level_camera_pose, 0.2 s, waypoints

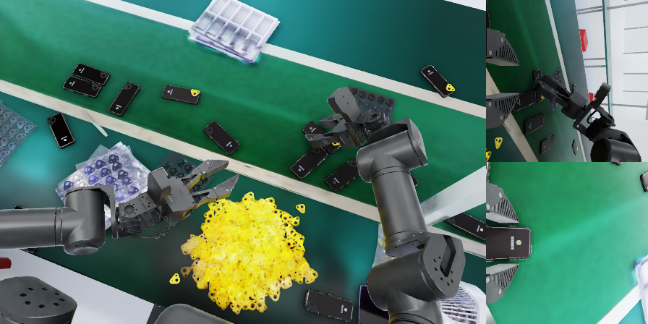R 212 936 470, -42 82 40, 68 0 73, 56. L -34 811 296, 78 30 54, 57 0 -82, 37. Camera 950, 0 93 37, 100 0 0
R553734368458582540568500573056 L491703324578530554557500418037

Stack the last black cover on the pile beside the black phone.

R553734367458582539568500573013 L491703324578531554557500418037
